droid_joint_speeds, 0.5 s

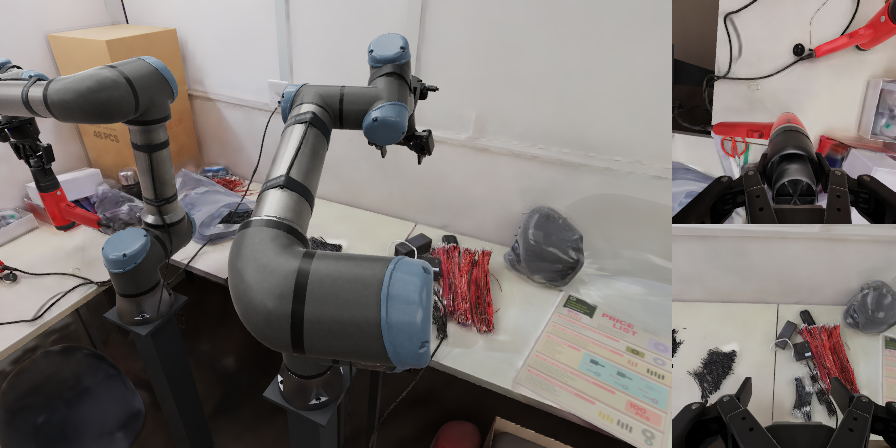R joints -71 -53 -111 -76 81 15, 378 -323 433, 50 1 -86, 2 -100 0, 88. L joints 5 -84 -101 -85 90 -94, 93 728 292, 0 0 -100, -15 99 0, 56. Camera -503 -594 830, 75 38 -54, 46 -89 0

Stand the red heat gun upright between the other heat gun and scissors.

[0.00, 0.00, 0.00, 0.00, 0.00, 0.00, 0.00, 0.07, -0.06, -0.11, 0.17, 0.00, -0.05, 0.82]
